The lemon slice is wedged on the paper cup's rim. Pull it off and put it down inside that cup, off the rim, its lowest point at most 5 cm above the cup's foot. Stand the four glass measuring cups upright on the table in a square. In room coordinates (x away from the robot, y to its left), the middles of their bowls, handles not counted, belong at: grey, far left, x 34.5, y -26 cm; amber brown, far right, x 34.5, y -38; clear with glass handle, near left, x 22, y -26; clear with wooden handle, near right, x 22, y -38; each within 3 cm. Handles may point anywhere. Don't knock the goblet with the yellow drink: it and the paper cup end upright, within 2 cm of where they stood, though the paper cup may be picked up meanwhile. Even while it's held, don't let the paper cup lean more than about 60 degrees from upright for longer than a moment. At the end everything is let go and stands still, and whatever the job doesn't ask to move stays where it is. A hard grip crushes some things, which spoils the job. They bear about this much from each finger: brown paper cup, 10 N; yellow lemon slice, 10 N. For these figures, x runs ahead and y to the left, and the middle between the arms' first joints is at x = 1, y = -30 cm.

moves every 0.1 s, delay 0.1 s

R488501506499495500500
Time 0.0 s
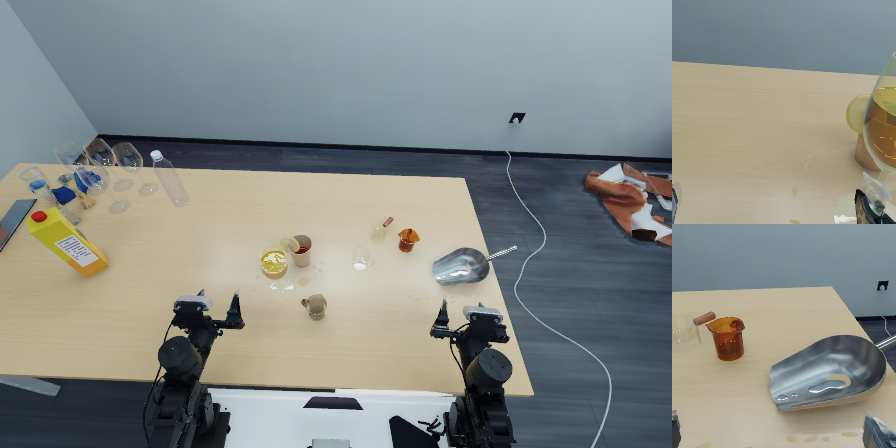C551 R585677332510512599599501490088 L433676337511507599599490490088

R475501512498490499500
R467498516499486499500
R466495517500486499500
R467492517501487499500
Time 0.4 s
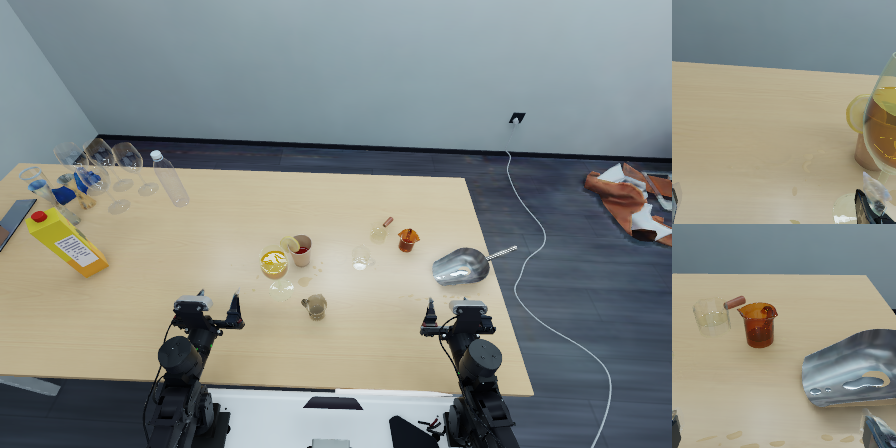C551 R576680337498518598600500502088 L433676337511507599599490490088

R466490517502487499500
R465491517503487500500
R463492517503486500500
R474491512503490501500
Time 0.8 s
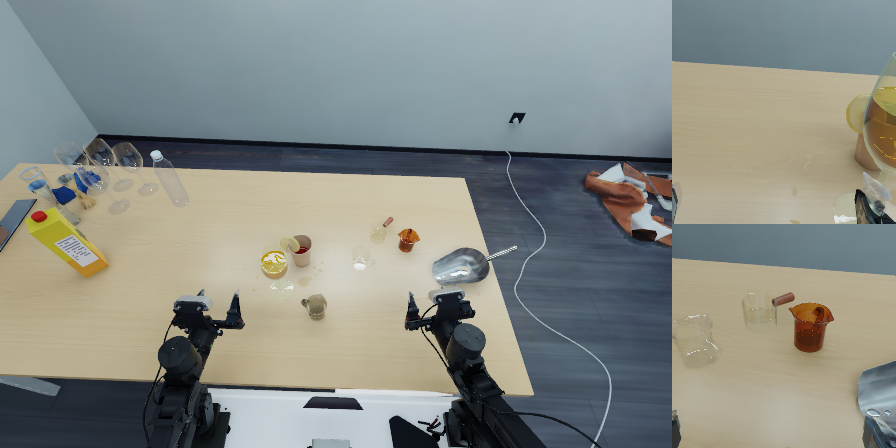C551 R563681343482521596598499519088 L433676337511507599599490490088

R474491512503490501500
R469495514501488500500
R462496516501486500500
R473494511502490500500
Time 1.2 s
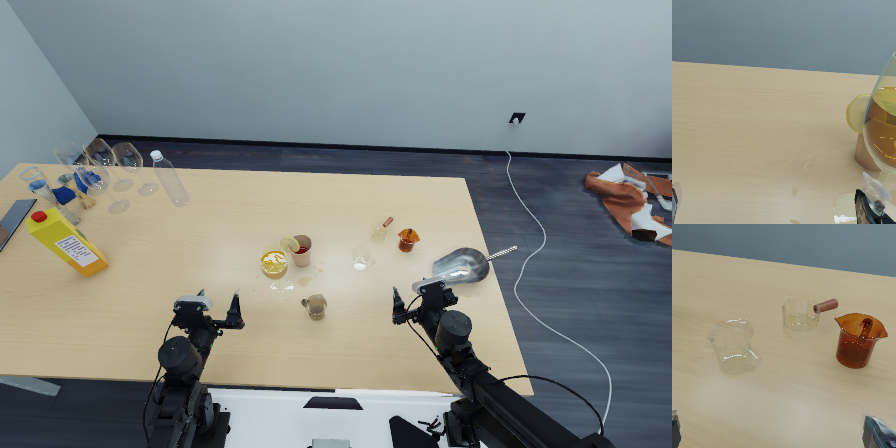C551 R554681347471522593596500530088 L433676337511507599599490490088

R474495511503490501500
R468498514502489501500
R462498515502486501500
R474495510502490501500
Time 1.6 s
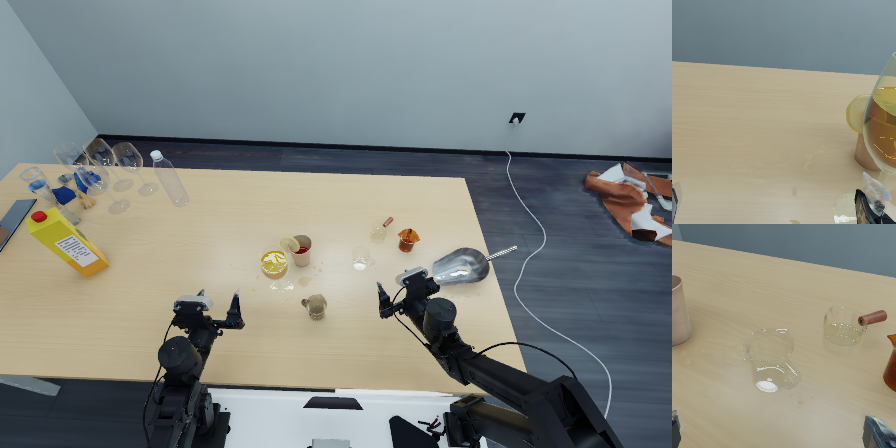C551 R542682353458523588590500543088 L433676337511507599599490490088

R474496510502490500500
R468499513502489500500
R462501514502487501500
R474499509502491501500
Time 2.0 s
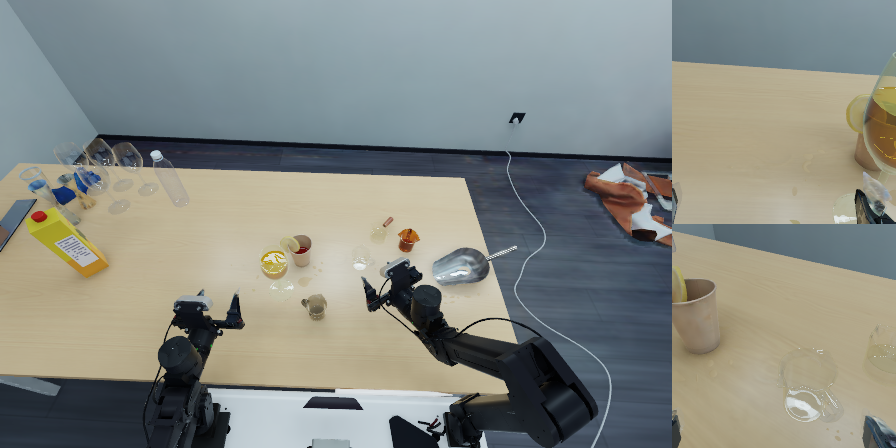C551 R531683359447523582584500554088 L433676337511507599599490490088

R474498509502491501500
R468500513502489501500
R462502514502486501500
R474500508502490501500
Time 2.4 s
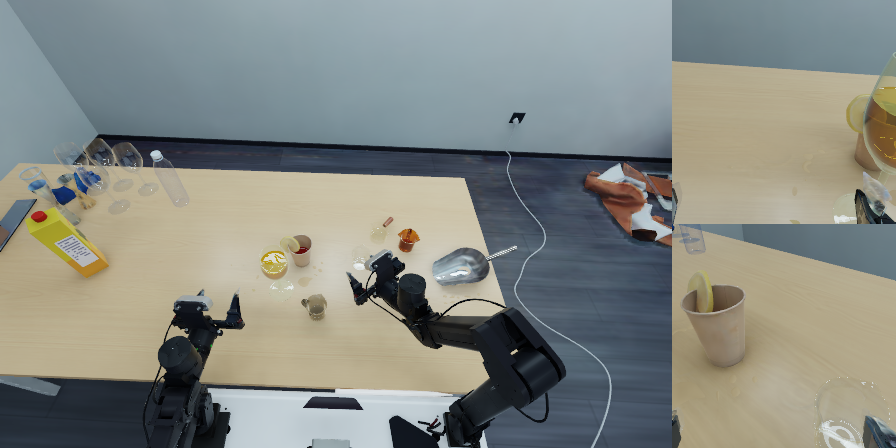C551 R521685364438522575577501564088 L433676337510507599599490490088

R474500507502491501500
R470501510502490501500
R469502510502489501500
R474501508502490501500
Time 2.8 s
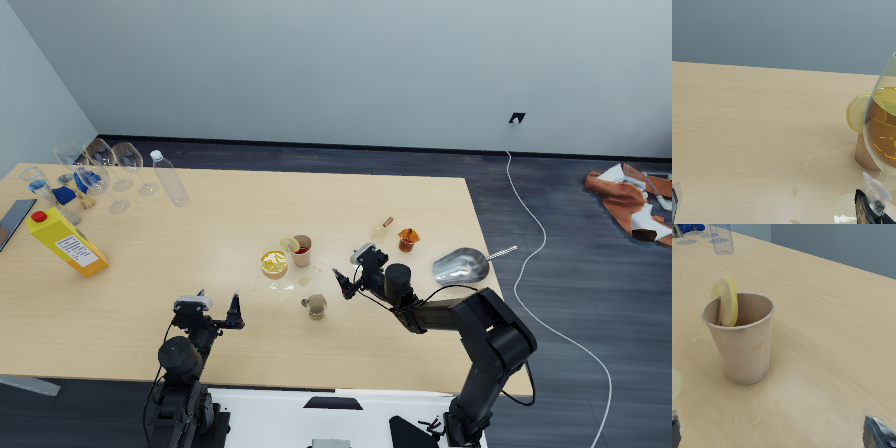C551 R510687369430521568570501572088 L433676337510507599599490490088

R484500504501494501500
R487499502501494500500
R486500503501494500500
R485501503501494500500
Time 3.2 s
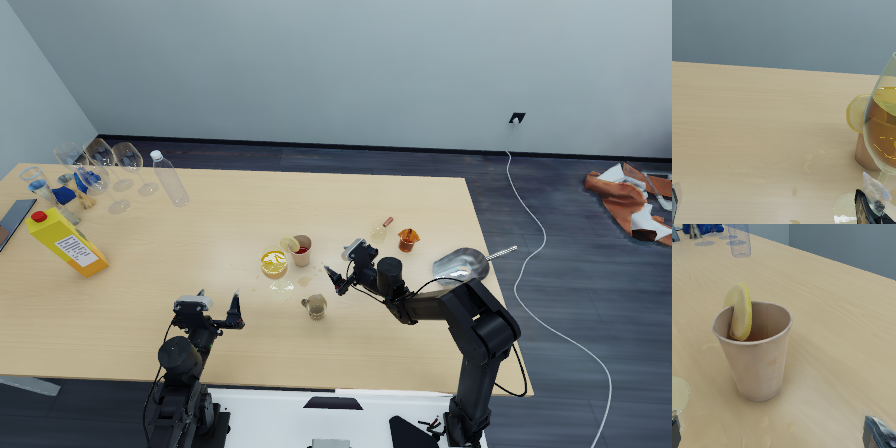C551 R505687372425520563565501576088 L433676337510507599599490490088

R488502501501495500500
R490501501501496501500
R490500501501496501500
R490498501501496501500
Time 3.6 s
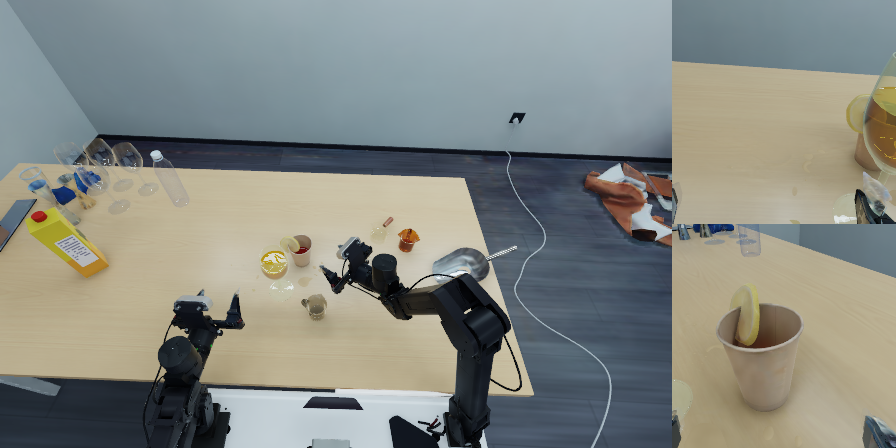C551 R501689373423520560562501579088 L433676337510507599599490490088

R490498501501496501500
R491499500501496501500
R494500499501497500500
R496498498
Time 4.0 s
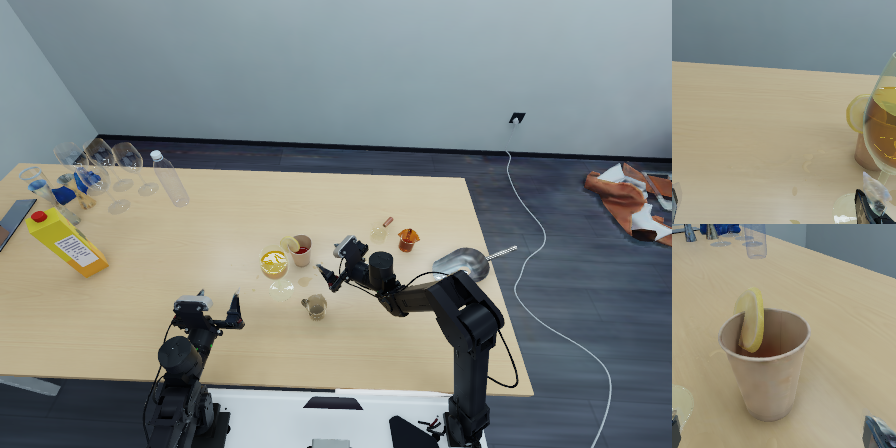C551 R499689374421519558559501580088 L433676337510507599599490490088

R497497498
R498498498
R498498498
R498498498
R498498499
R498498499
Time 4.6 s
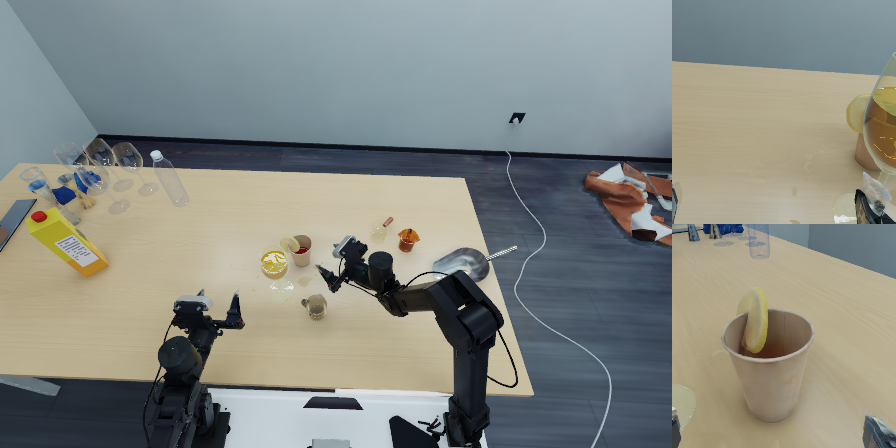C551 R498689374420519557558500581088 L433676337510507599599490490088

hold
hold
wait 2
R490503506
R479507513
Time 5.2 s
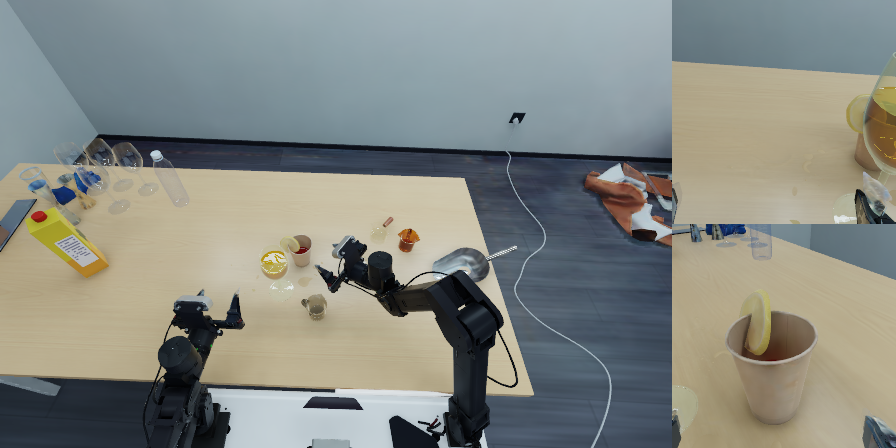C551 R497689374420519557558500582088 L433676337510507599599490490088

R474517515
R477526516
R481525514
R483525514
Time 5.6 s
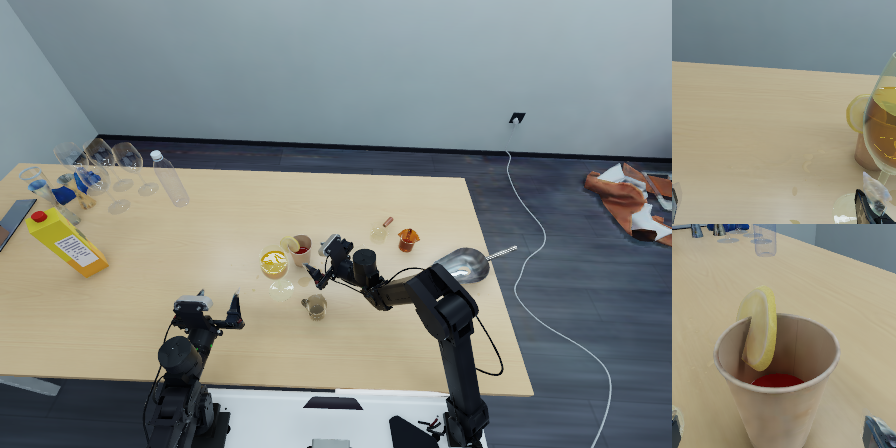C551 R488694378419519556556499583088 L433676337510507599599490490088

R483526514
R487524511
R487517511
R485511513
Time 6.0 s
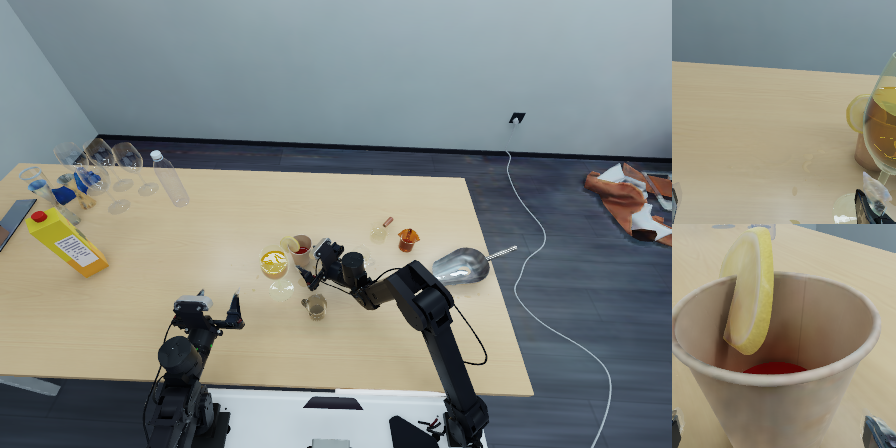C551 R481705383419520556557499582088 L433676337510507599599490490088

R488507511
R491506508
R496504506498501500468
R500504503498501500467
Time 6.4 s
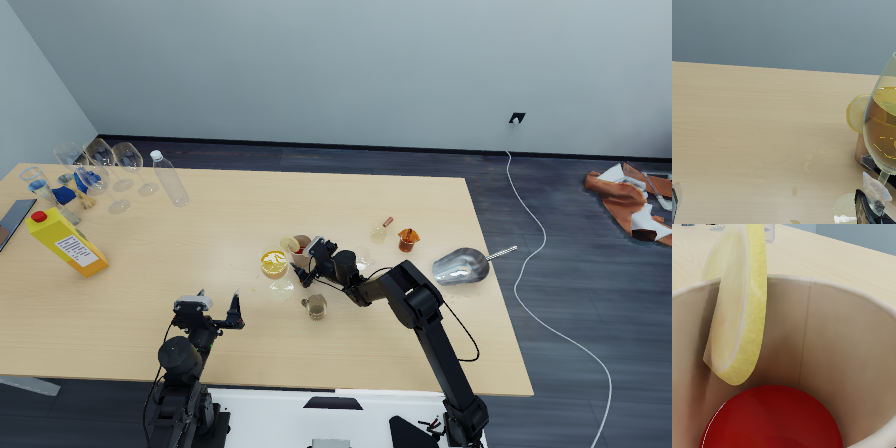C551 R476707387419518556557499582082 L433676337510507599599490490088

R502504501498501500481
R501504501
R501504501
R502504501
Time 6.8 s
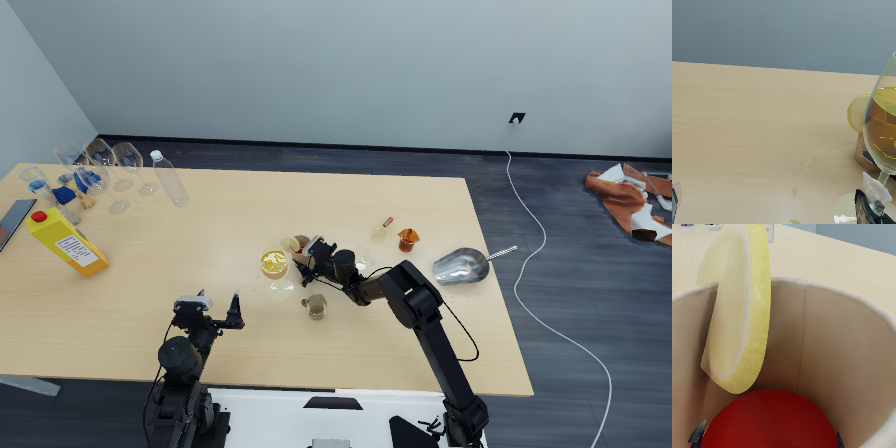C551 R476707387419518556557499582059 L433676337510507599599490490088

R502503501
R501499500
R501495500
R502489501
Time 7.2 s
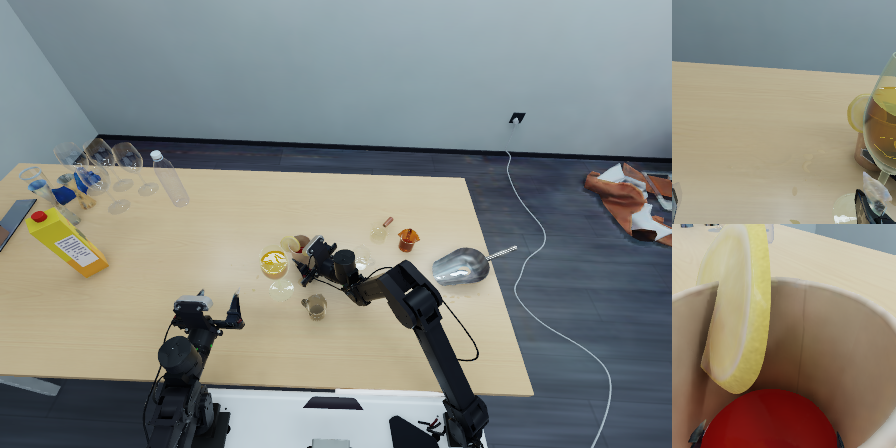C551 R476707387419518556557500582059 L433676337510507599599490490088

R501483500
R501479501
R500475502
R499479502503501501500
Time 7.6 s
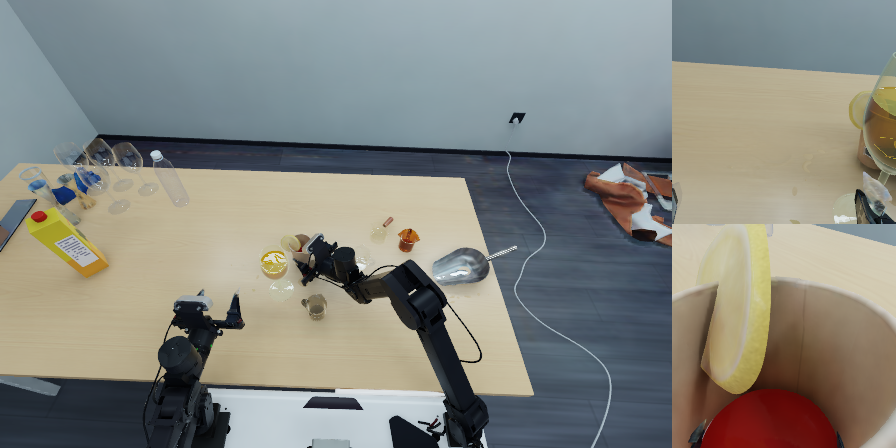C551 R477705387420522555557501582059 L433676337510507599599490490088

R499485502503501501500
R499489501503500501500
R498488501503500502500
R498488501503500502500
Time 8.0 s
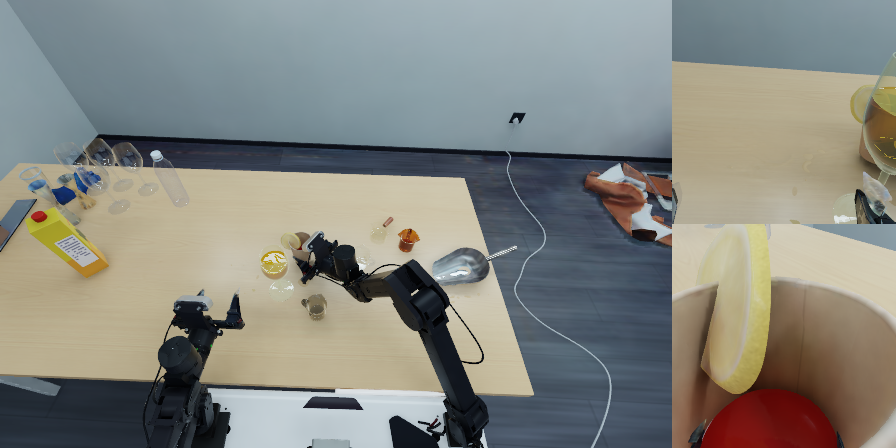C551 R477703387420523556558501582059 L433676337510507599599490490088

R498488501503500502500
R499488501503500502500
R499491501503500501500
R499495500
hold
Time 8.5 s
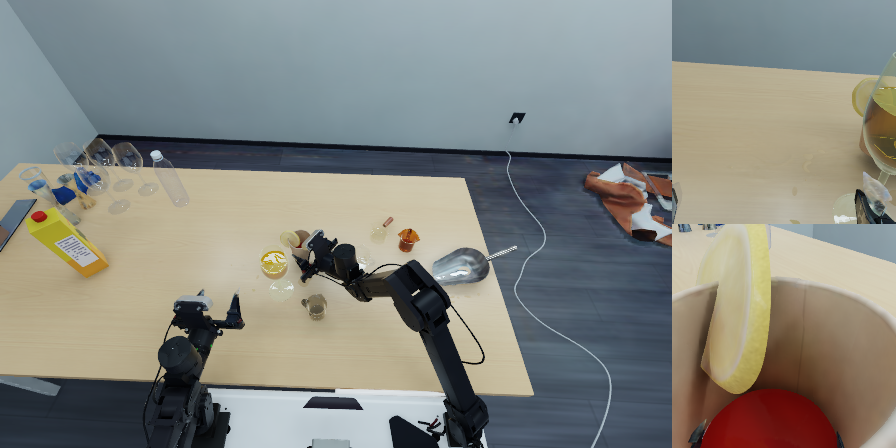C551 R477701387420520557558500582059 L433676337510507599599490490088

hold
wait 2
R511493493 L506499499497504502460
R522486486 L512498498494507503460
R527481482 L517495497493510504460
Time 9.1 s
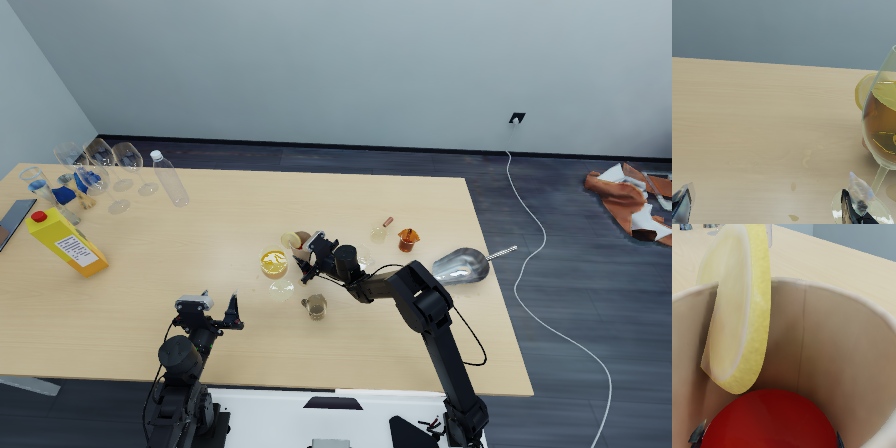C551 R477700386420521557558500582059 L433677337511509599599490490074

R527482480 L518494497493511504467
R526486478 L518495496492511505480
R525489474500498501500 L518495496492511505493
R524491472500497501500 L517494496493511505500
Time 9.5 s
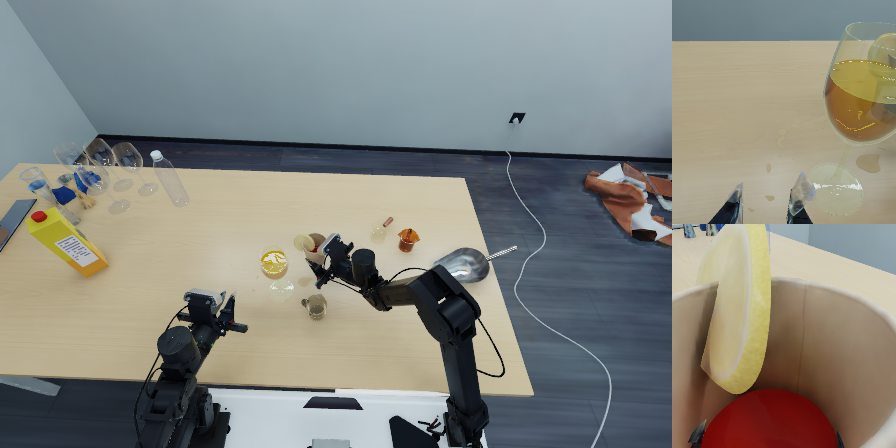C551 R490692377421520558559500581059 L440676336524521595597493477023

R524491472500497500500 L517495496493511504500
R514495483 L512496497496507503500
R513497481500497500500 L512496497495507503500
R517500473499496500500 L513495497494509504500
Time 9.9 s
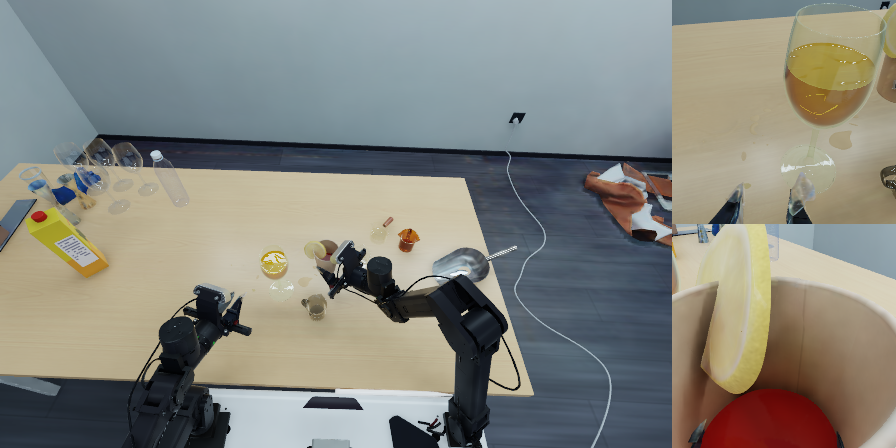C551 R497688368419519556557500582059 L445675335533531589594495466023

R520498468499495500500 L515493497493511504500
R512498481500496501500 L511495497496508502500
R511501479500496500500 L512495497496507503500
R514504471499495500500 L514495497494509504500
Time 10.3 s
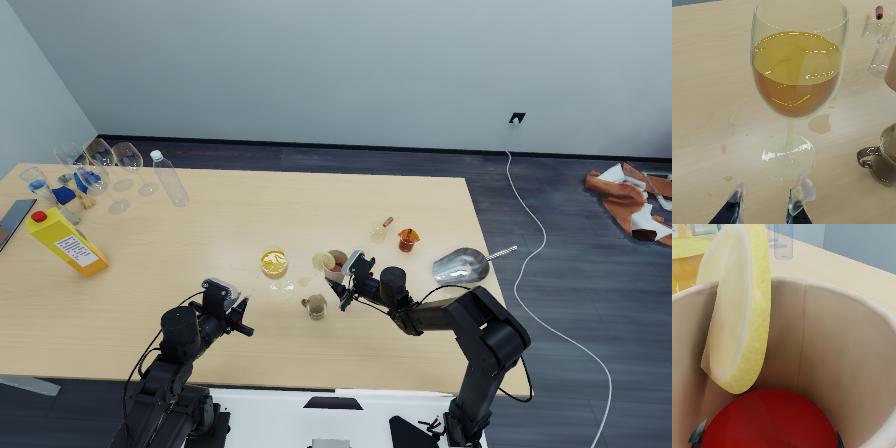C551 R503686359417518553554500584059 L450674334541540582590495457023

R516504464499494500500 L515494497493510504500
R509502477500495500500 L510496497496507502500
R506505477500495500500 L511496496496508502500
R508509470499494500500 L514494496494510503500
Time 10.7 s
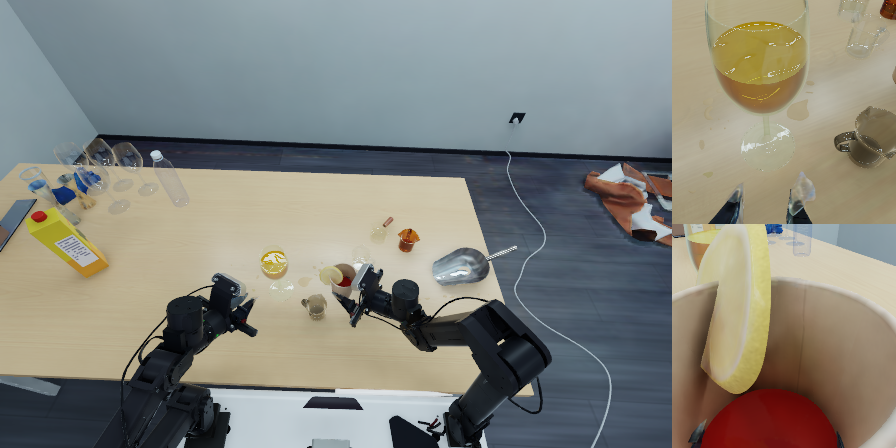C551 R508687348415518549550500587059 L454674332547548575586495449023

R509511462499492500500 L517493496493511504500
R505506475499494500500 L511495496496508502500
R498509477500494500500 L510497496496508502500
R494515470500493500500 L514495496494509503500
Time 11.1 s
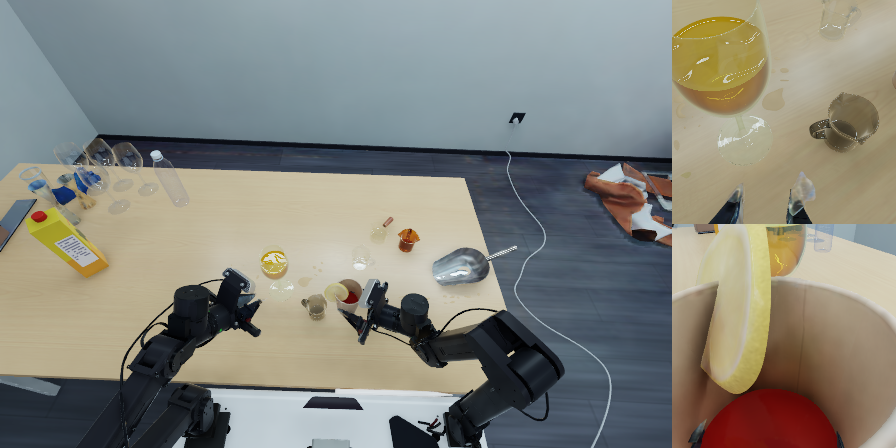C551 R511688338412518543544500590059 L458673331552555565580494441023

R493520463499491499500 L516494496493511504500
R488518467499492499500 L518494494491513504500
R482518470499492500500 L521495493490515504500
R487514481499496500500 L516496494493511503500
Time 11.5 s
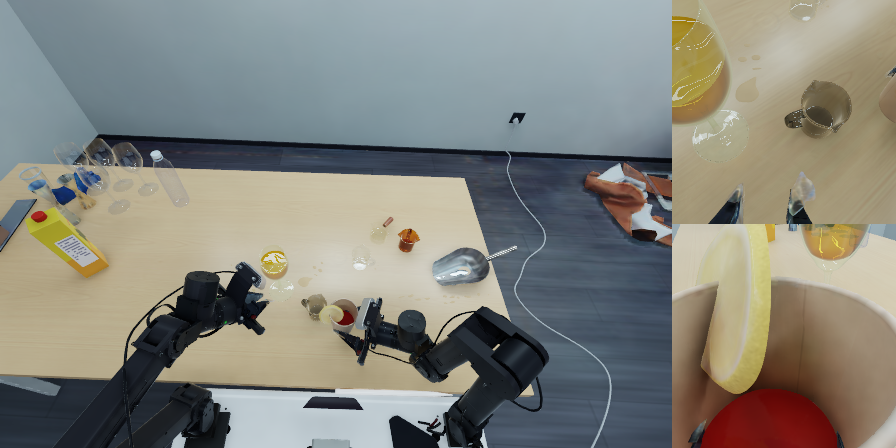C551 R506694325408518534534500594059 L464671330557565551572491431023

R496507492 L516495493492512503500
R500503499 L519494493490514504500
R501505499 L523494491489516505500
R501506499 L523494490488517505500
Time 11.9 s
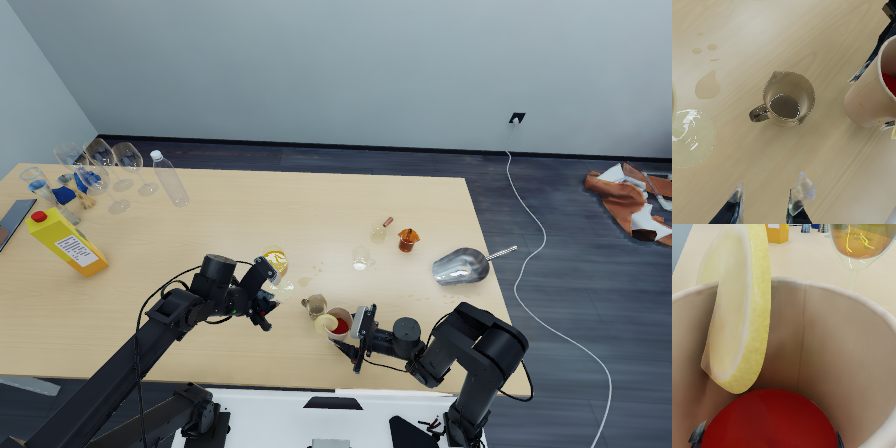C551 R504695322407517532532498595059 L471670329559573533561486422023

R501506499 L523494490488517505500
R501506499 L523495489487517505500
R501504499 L523495488487517505500
R501503499 L521495488487516504500
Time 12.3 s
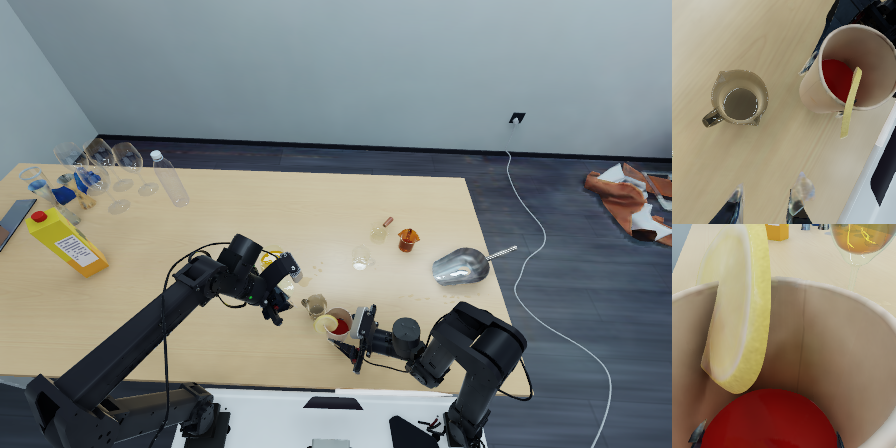C551 R504696322407518532532499595059 L479669327557581509546478414023

R501502499 L513495490491511502500
L511495491493510502500
L512494492493510502500
L512495492493509501500
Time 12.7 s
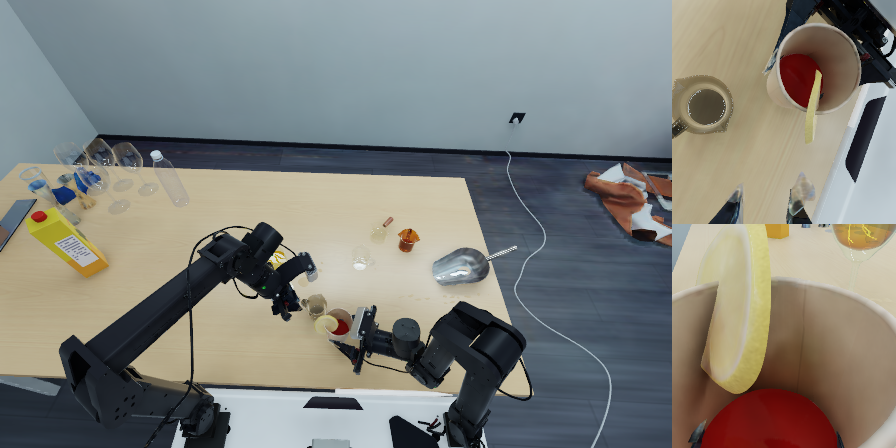C551 R504697322407518532532500595059 L485668325553584492535470411023

L509496492493508501500
L508495493494507501500
L508496493494506501500
L508495493494506500500
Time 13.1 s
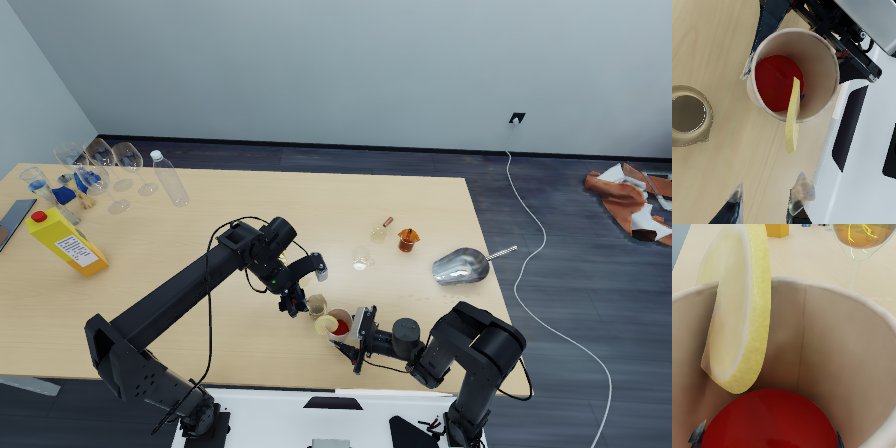C551 R504697322407519532532500595059 L488667324549585482528465411023

L508495493494506500500
L506496493496505500500
L503496494497503500500
L501496495
